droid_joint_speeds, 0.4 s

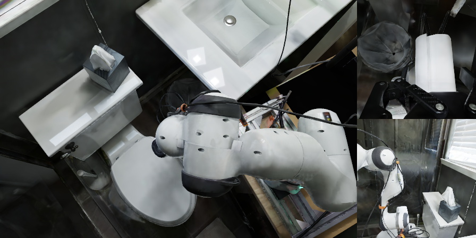R joints -25 54 -20 -131 -39 160 -19, 165 -330 -166, -55 -17 -82, -33 95 2, 89. Camera 374 -91 1040, -13 -25 -96, -88 48 0

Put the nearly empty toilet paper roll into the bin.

[-0.01, 0.00, 0.01, 0.00, -0.02, -0.01, 0.01, 0.00]
